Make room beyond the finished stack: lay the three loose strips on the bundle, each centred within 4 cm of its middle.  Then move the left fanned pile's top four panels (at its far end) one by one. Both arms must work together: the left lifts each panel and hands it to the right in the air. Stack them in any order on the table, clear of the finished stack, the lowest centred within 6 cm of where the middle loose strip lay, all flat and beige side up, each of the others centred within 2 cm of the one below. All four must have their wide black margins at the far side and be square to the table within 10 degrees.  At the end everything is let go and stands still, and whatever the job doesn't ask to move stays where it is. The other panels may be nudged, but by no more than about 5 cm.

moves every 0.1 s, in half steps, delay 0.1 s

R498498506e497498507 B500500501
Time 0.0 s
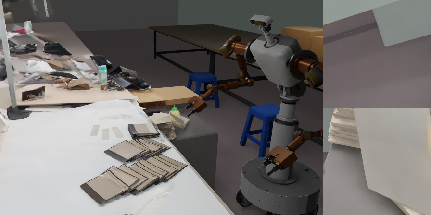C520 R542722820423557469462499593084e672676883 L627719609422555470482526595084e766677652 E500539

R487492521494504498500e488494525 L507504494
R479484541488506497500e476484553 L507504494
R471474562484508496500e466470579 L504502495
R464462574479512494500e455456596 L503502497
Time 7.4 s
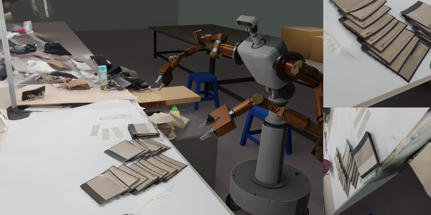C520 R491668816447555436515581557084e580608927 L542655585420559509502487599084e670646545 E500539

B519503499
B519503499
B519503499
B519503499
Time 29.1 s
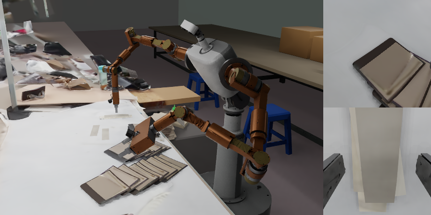C520 R418704791500600500483500598052e448594860 L458655547420559511504487599084e585646504 E493557

R500490500
hold
hold
hold
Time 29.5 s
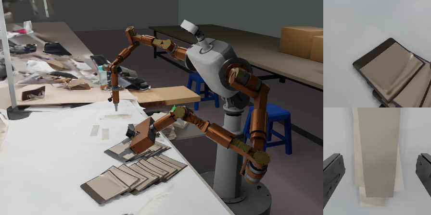C520 R418703791500600500483500598052e448594860 L458655547420559511504487599084e585646504 E493557

R499502496500498500500e499504498
R496506484499490498500e492514492
R492510469497480497500e483526485
R488516451496470499500e475538475
R487520439496462499500e468546465
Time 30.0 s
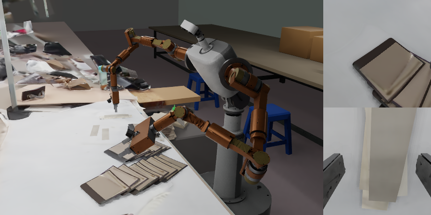C520 R417705785501600499469502595052e445598857 L458655547420559511504487599084e585646504 E492557

R485520424496456499500e463552453
R484518411496450499500e457556441
R485516399494442498500e454556430
R485512391496438499500e453552420
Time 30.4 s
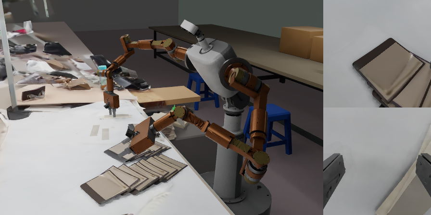C520 R414709771503600497440504580052e439608848 L458655547420559511504487599084e585646504 E492557

R486506387498438501500e453546409
R489500383498436501500e456536406
R492494388498438501500e461528403
R495488391499440504500e467520405
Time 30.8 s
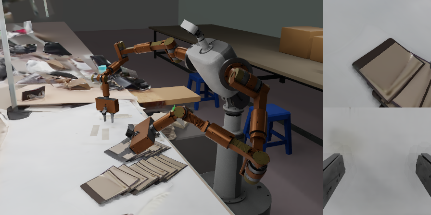C520 R411710748504600497410505543052e429617829 L458655547420559511504487599084e585646504 E492557

R498486396501442504500e471514404
R499484407501448504500e477506412
R501482418501454504500e481500421
R500482434501462504500e486498434
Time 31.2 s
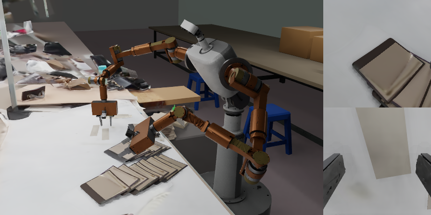C520 R411707728502600499400502502052e424620811 L458655547420559511504487599084e585646504 E492557

R500486451501472502500e492498452
R503492472501486502500e495498470
R501496490e499498489
hold
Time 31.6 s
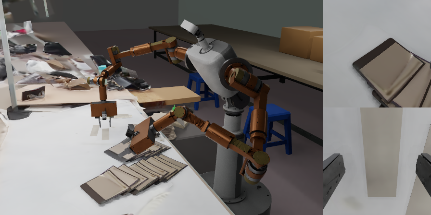C520 R411705718500600500401500485052e422619801 L458655547420559511504487599084e585646504 E492557

hold
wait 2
R498520499e501510496
R496560499500498500500e506528493
R498568501e506532493
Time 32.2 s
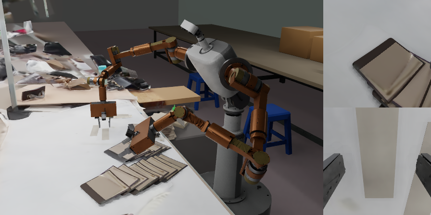C520 R410707718500600499401500485052e422620801 L458655547420559511504487599084e585646504 E492557

R501536502e503518497
R502508501
hold
hold
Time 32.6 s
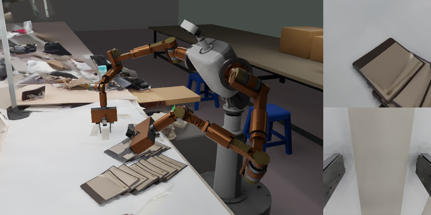C520 R411715720500600501401501484052e423624800 L458655547420559511504487599084e585646504 E492557

hold
R498504499
R500508500
R500508500
R500506500
R500504500
